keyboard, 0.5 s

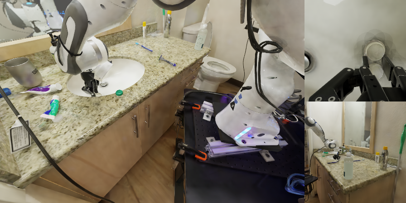R -310 479 519, -7 100 0, -16 -1 -99, 29. Camera 369, 3 71 70, 100 -4 0

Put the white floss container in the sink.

> x29
